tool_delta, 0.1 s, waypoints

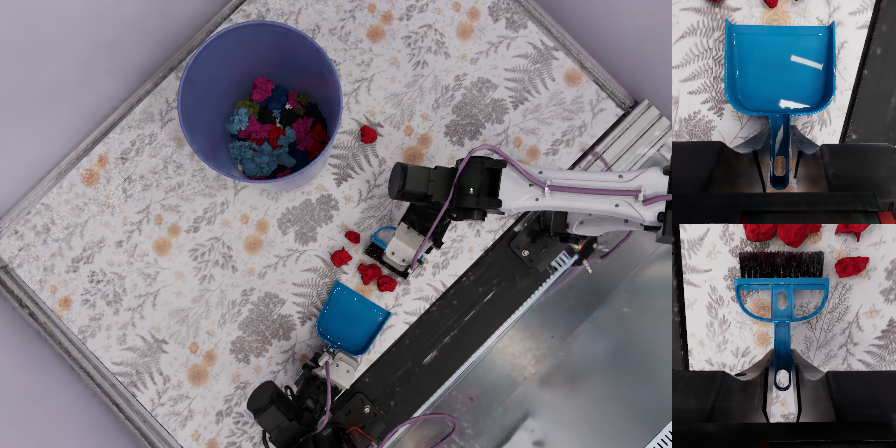R 149 897 44, -25 89 -38, -84 -1 54, 18. L -14 942 -213, 39 65 65, 86 0 -51, 21. Camera 970, 0 100 4, 100 0 0

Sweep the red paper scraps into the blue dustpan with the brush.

R522505511500499499482 L498499498499498501479
